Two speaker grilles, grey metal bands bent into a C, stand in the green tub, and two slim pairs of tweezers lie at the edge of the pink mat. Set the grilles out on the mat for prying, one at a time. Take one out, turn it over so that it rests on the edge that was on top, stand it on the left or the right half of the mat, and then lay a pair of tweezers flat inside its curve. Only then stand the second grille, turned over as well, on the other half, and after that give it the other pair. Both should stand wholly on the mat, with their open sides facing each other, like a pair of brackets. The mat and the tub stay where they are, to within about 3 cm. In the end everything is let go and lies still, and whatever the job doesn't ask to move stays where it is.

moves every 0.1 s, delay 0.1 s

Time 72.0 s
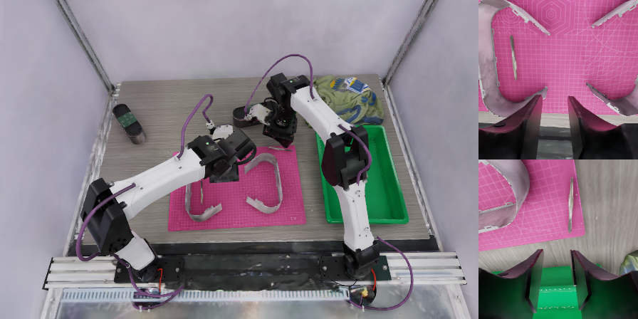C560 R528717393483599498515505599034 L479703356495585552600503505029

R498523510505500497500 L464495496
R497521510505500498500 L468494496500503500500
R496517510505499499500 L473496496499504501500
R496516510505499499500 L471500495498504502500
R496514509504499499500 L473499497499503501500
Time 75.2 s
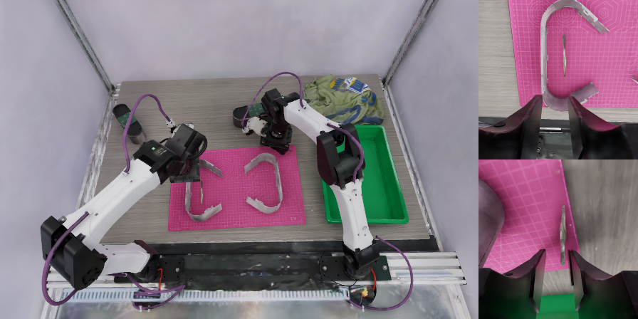C560 R528734395488599501514500599029 L455699354496586551600503503029

R496502508
R496501508502499502500
R496501508502499502500
R496503508502499502500
R496505509502499502500
R496506508502499502500
R500500500500500500500
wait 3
R500500500500500500472
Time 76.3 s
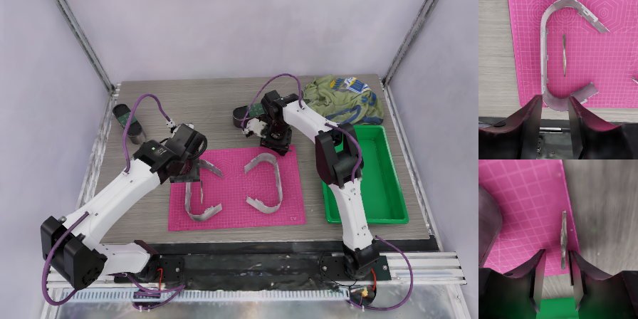C560 R528736395488599500514501599029 L455699354496586551600503503029

R500500500500500500472
R500501499500500500481
R500501497
R500501497
R500501497
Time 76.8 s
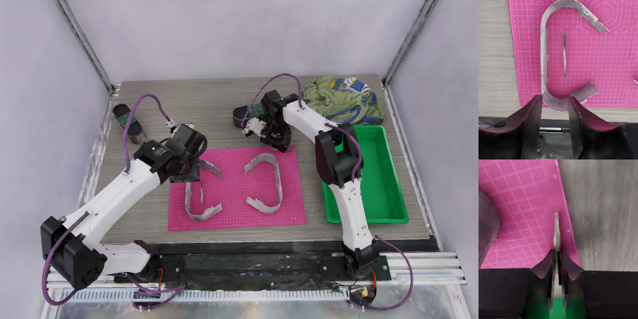C560 R528736396488599502514500599005 L455699354496586551600503503029

R500501497
R500500498
R500500498
R500500497
R500501498
R500501498
R500501498
R500501498
R500494497
R500487496499502500496
R498475493499508500496
R495463490499513501496
R492452485500521501496
R489442488503525502496
R487434489506529503496
R488429491508531503496
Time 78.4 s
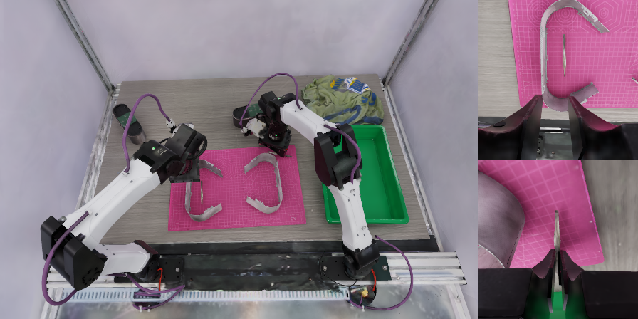C560 R527733389491600496530507595005 L455699354496586551600503503029

R488430490509532503496
R488436487509533503496
R486448481508533503496
R485457476507533503496
R484468471507533502496
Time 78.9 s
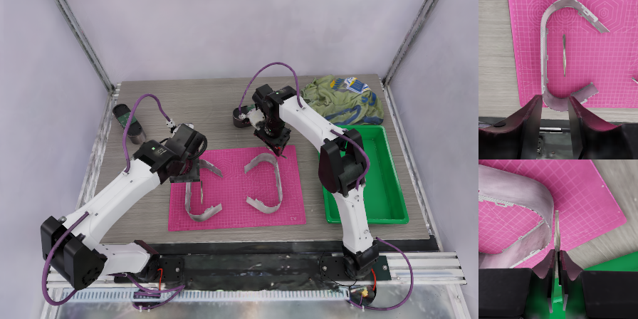C560 R521718383491600501560504580005 L455699354496586551600503503029

R485477469506534502496
R485488473506534502496
R484495480508535503496
R484503486510535504496
R484507490511535504496
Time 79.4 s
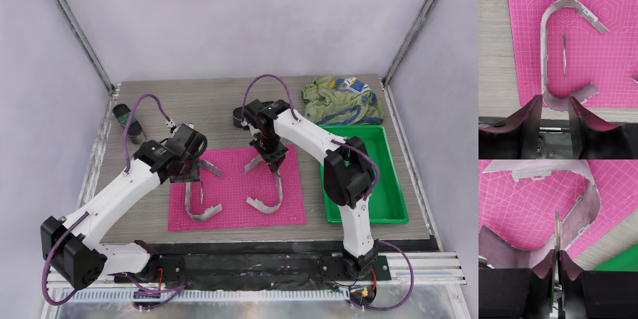C560 R518719367496600501584503554005 L455699354496586551600503503029

R482509492511534505496
R480509495512534506496
R483500503512526506496
R485500508512521506496
R486498513512516506496
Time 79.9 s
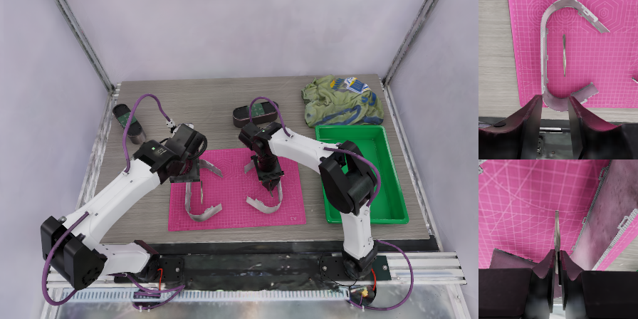C560 R515730358501600503597499522005 L455699354496586551600503503029

R488501511511514505496
R489497511510510505496
R489495513510507505496
R491495515510505505496
R493495515509504504496
